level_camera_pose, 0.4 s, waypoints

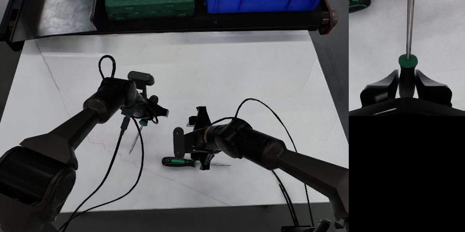R 43 679 257, -33 89 33, 4 36 -93, 65. L -89 691 344, 18 96 22, -95 11 29, 29. Camera 790, -1 90 44, 100 1 0
R511670314467589533504536407065 L478673336518596522405511529029

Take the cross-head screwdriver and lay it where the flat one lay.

R506675307475596514498514401066 L466677345506595531400503509000
